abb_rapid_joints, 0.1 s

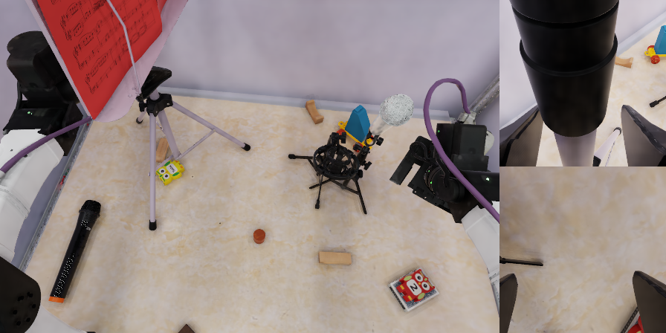R joints 3 92 81 -42 20 25, 408 -332 186, 57 -31 -76, -48 -88 0, 85. L joints 7 101 92 8 50 1, 524 234 358, 72 -69 -3, -69 -72 2, 56. Camera 69 0 797, 49 5 -87, 11 -99 0
T_ROB_R: MoveAbsJ [2.6,92.0,81.3,-41.9,20.1,24.6], vmax, fine, tool0;
T_ROB_R: g_MoveTo 85.2;
T_ROB_L: MoveAbsJ [6.6,101.2,91.8,7.8,50.1,0.7], vmax, fine, tool0;
T_ROB_L: g_MoveTo 56.0;

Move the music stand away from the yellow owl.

T_ROB_R: g_MoveTo 86.0;
T_ROB_L: MoveAbsJ [6.6,101.2,91.8,7.8,50.1,0.8], vmax, fine, tool0;
T_ROB_L: g_MoveTo 15.4;
